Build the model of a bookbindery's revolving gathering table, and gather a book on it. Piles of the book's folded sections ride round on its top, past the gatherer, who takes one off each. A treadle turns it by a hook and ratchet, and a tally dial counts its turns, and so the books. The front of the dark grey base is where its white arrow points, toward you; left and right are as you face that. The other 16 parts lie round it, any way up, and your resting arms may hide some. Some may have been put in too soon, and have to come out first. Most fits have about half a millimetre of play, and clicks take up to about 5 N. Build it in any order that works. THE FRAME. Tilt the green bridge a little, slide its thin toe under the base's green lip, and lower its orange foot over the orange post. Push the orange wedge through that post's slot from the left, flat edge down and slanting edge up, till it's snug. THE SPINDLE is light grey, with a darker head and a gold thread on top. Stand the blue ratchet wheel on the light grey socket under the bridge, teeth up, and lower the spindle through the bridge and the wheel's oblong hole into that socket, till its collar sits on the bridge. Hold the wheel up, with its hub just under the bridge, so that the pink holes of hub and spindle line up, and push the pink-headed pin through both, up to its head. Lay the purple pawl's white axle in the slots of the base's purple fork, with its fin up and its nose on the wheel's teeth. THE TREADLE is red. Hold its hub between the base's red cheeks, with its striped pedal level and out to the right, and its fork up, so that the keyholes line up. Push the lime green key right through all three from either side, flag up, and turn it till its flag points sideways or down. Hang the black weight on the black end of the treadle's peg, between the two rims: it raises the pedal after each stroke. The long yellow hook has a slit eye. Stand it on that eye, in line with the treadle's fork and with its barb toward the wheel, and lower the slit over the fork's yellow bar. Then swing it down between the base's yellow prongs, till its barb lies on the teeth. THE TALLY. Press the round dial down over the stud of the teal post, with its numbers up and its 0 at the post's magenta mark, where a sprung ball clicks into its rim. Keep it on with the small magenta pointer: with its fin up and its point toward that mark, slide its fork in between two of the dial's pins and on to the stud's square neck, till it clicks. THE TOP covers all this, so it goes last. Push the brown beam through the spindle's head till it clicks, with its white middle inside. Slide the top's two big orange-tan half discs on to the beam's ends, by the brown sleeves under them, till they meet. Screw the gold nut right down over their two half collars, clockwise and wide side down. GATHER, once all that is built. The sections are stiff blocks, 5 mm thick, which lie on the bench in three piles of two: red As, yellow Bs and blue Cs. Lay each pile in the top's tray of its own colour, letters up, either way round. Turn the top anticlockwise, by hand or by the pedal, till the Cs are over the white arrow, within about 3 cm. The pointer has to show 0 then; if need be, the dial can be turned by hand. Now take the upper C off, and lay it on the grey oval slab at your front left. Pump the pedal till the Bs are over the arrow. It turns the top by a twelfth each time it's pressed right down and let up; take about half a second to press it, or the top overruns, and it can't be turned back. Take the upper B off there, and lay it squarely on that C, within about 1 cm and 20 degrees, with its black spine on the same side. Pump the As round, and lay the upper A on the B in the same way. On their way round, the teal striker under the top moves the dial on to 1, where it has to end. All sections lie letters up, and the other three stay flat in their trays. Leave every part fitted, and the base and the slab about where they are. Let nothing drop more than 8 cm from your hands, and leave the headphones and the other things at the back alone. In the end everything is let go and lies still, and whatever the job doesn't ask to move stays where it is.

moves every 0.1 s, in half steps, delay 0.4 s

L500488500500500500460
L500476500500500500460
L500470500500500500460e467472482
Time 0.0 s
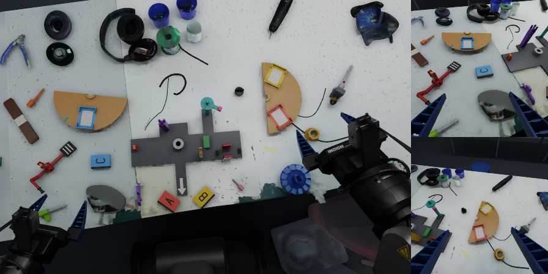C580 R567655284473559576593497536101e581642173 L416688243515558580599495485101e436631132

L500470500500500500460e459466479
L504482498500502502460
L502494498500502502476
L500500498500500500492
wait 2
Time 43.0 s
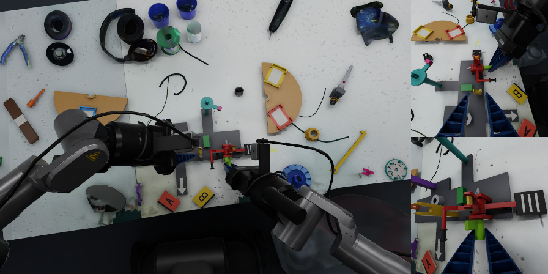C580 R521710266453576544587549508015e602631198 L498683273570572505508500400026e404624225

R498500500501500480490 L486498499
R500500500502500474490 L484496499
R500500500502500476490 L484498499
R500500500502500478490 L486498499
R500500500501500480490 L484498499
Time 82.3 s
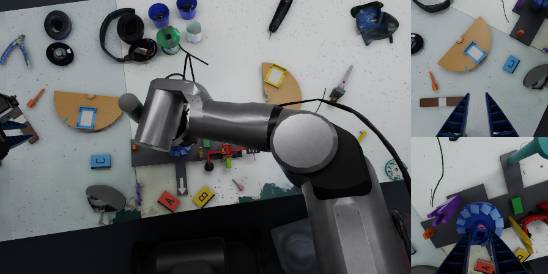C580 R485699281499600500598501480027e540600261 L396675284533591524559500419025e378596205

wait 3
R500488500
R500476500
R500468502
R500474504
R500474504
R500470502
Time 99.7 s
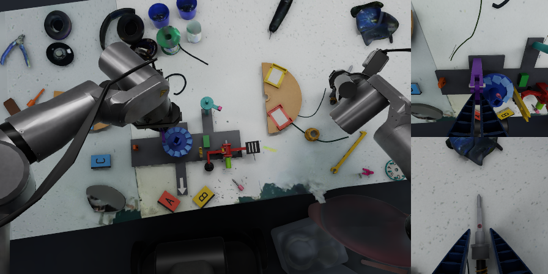C580 R610707326531582548584500446031e597611239 L475694288501599489600500509007e438596252

hold
hold
hold
hold
hold
hold
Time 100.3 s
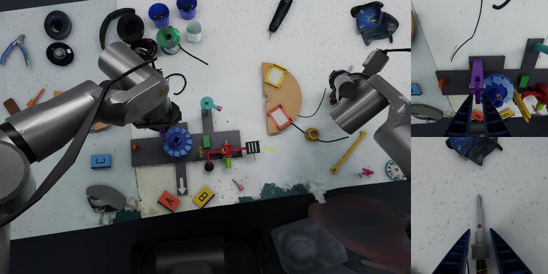C580 R610707326531582548584500446031e597611239 L475694288501599489600500509014e438595252

L500488500
L500476502
L500468506
L502476504
L502476504
L500472504
L500468506
L502476504
L502488502e502482502
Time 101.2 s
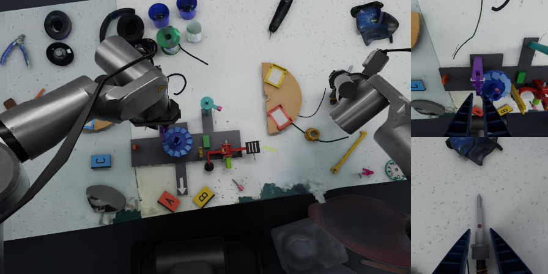C580 R610707326531582548584500446031e597611239 L475689288500599489600501509014e437592252

L502496500e504486500
L498498504
hold
hold
hold
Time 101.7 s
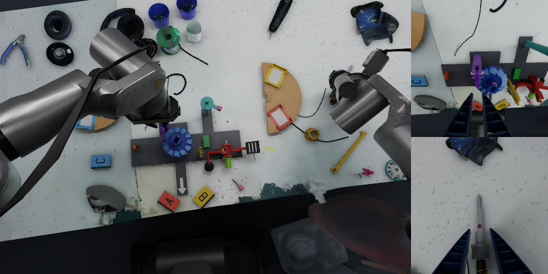C580 R610707326531582548584500446031e597611239 L475685289501599488600500509014e436589253

L494500502500500498500e492500499
L476504502498498494500e474504496
L450508500497496490500e448510492
L422512498495496488500e427516485
L396516494495496484500e408520473
L370518488497492484500e393520460
L347520479499490484500e384516445
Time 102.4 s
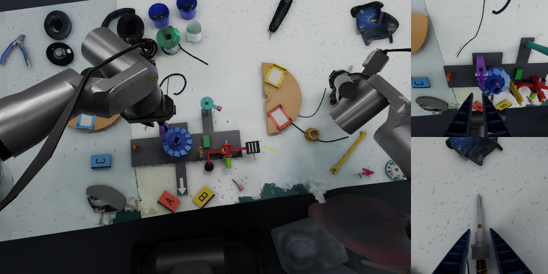C580 R610707326531582548584500446031e597611239 L472685289503599488600498509014e432589252

L328518465503492486500e381512429
L311512452505492490500e384504413
L300504437506492496500e393494402
L297494421508494503500e404480393
L298484409510496507500e418468388
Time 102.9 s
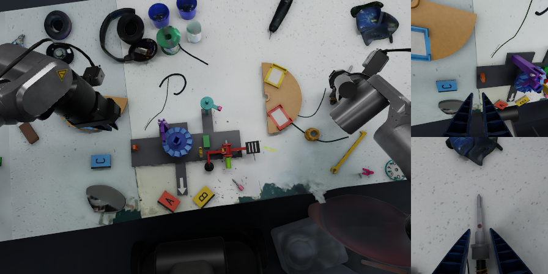C580 R610707326531582548584500446031e597611239 L444688288516598487598485512014e410592244

L307470402509498511500e434460391
L323458397507500515500e451452398
L343450400505504518500e467448409
L368448410503506518500e479450424
L397452426501506516500e490454441
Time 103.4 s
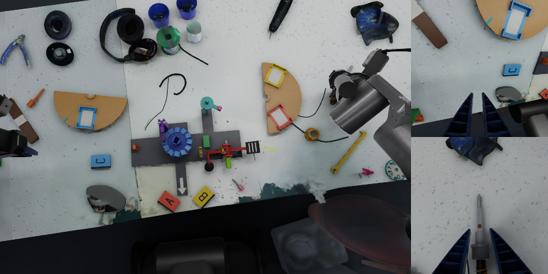C580 R610707326531582549584500446031e597611239 L388687268518598495598483513014e383588217

L426460444499504512500e495464460
L460474467500502506500e498478476
L487490487e499490488
hold
hold
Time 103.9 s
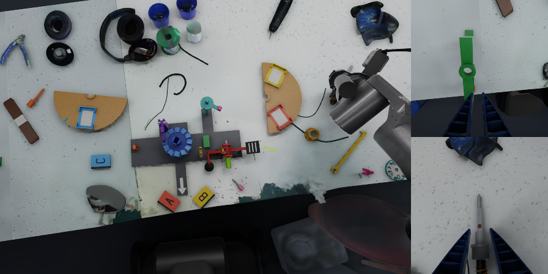C580 R610707326531582549584500446031e597611239 L353675246503600498600497508014e376576197

hold
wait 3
L500512500500500500519
L500524498500500500519
L498530498500500500511
L496530496
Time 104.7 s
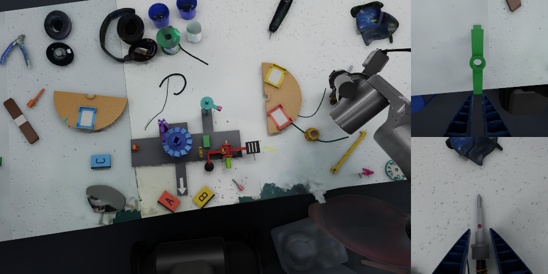C580 R610707326531582549584500446031e597611239 L350673243501600498600499508014e375574195

L498530498500502502500
L500528498
L500526496
L498526496
L496520498
